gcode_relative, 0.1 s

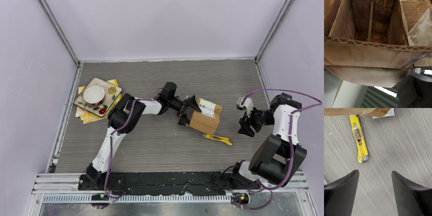R 218 -342 132, 31 56 -77, 87 -50 -1, 58. L 264 -135 129, -50 -86 -6, 50 -34 80, 81. Camera -171 -2 956, 51 3 -86, 0 -100 -3

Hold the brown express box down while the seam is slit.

T2 G91 G1 X-0.1 Y0.3 Z-0.5 A-1.5 B-3.8 C-0.1 S69.3
